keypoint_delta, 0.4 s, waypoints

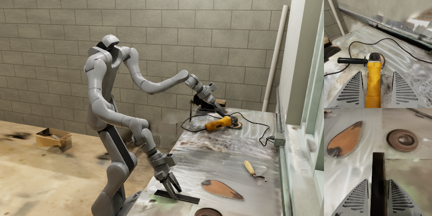R 75 889 1192, 51 85 -17, -34 2 -94, 56. L 428 732 1995, 66 70 27, 37 0 -93, 84. Camera 911, 0 34 94, 100 0 0

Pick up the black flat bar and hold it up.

R500502500500501503500499493 L500500500501501495498501503
